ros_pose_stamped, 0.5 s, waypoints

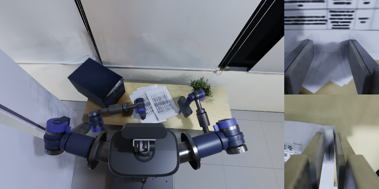R 354 -327 71, 1 4 -100, -93 -36 -3, 10. L 349 27 21, 0 0 -100, -90 -44 0, 34. Camera -157 3 1420, 45 0 -89, 0 -100 -1
right_pose: {position: {x: 0.3540, y: -0.3265, z: 0.0710}, orientation: {x: -0.823, y: 0.567, z: 0.006, w: 0.021}}
right_gripper: {position: 0.0102}
left_pose: {position: {x: 0.3491, y: 0.0274, z: 0.0210}, orientation: {x: -0.850, y: 0.527, z: 0.001, w: 0.002}}
left_gripper: {position: 0.0341}

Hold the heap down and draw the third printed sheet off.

right_pose: {position: {x: 0.3078, y: -0.4884, z: 0.0646}, orientation: {x: -0.774, y: 0.632, z: -0.023, w: -0.014}}
right_gripper: {position: 0.0000}
left_pose: {position: {x: 0.3489, y: 0.0275, z: 0.0210}, orientation: {x: -0.850, y: 0.527, z: 0.002, w: 0.001}}
left_gripper: {position: 0.0331}
